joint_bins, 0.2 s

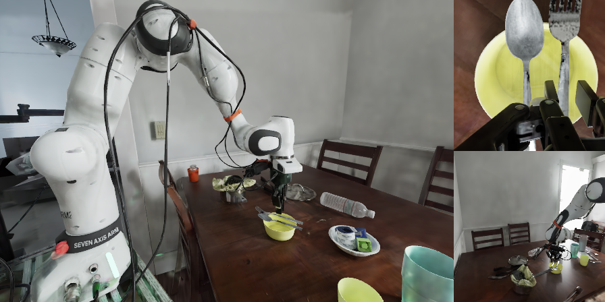R joints -17 25 -8 -122 6 148 49, 519 -246 86, -1 -1 -100, 98 20 -1, 24. Camera -48 -542 458, 69 69 -22, 70 -71 -4

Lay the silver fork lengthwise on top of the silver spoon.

128 131 128 128 129 130 128 68
